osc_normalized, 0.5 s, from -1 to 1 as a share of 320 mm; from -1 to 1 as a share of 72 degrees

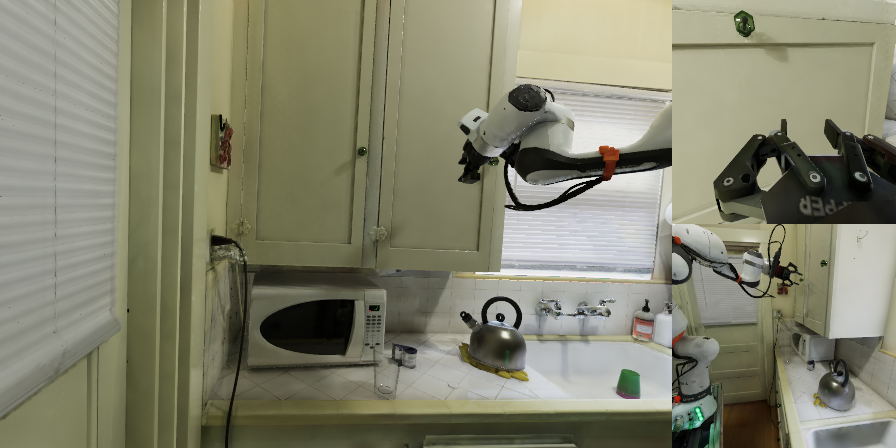R 602 67 670, 87 -38 -33, -28 19 -94, 55. Camera -164 802 540, 92 -39 -5, -39 -92 6

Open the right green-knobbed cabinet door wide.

[-0.096, -0.285, 0.184, -0.069, -0.070, -0.072, -0.25]
